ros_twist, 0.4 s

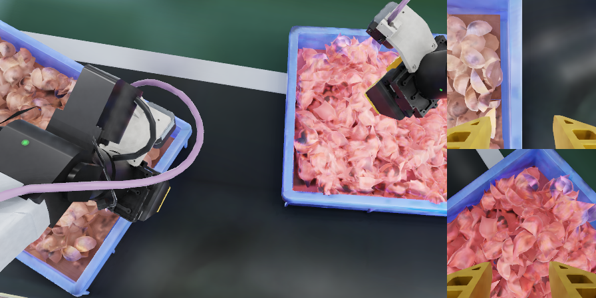R 457 -157 143, 29 48 -82, 85 -53 -1, 39. L 261 141 129, 28 -17 -94, -34 -94 7, 42. Camera 57 -9 800, 37 7 -93, 18 -98 0

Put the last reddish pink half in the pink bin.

right_twist: {linear: {x: 0.000, y: 0.000, z: 0.000}, angular: {x: 0.00, y: 0.00, z: 0.00}}
right_gripper: {position: 0.039}
left_twist: {linear: {x: 0.000, y: -0.001, z: 0.000}, angular: {x: 0.00, y: 0.00, z: 0.00}}
left_gripper: {position: 0.042}
